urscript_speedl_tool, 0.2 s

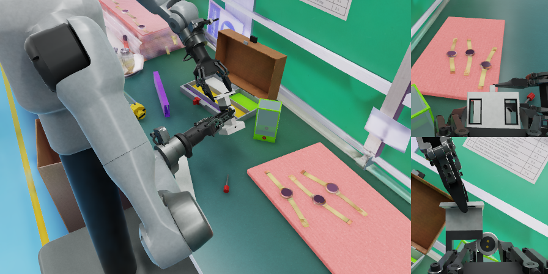R 75 622 834, 76 -15 64, 48 -53 -69, 29. L 54 595 882, 46 59 -66, -82 -1 -58, 70. Camera 793, 0 66 76, 100 0 0

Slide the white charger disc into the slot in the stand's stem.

speedl(in_tool([-0.002, -0.020, -0.004, 0.00, 0.00, 0.00]), a=5) # right
rq_move(211) # right
speedl(in_tool([-0.002, -0.004, 0.000, 0.00, 0.00, 0.00]), a=5) # left
rq_move(99) # left
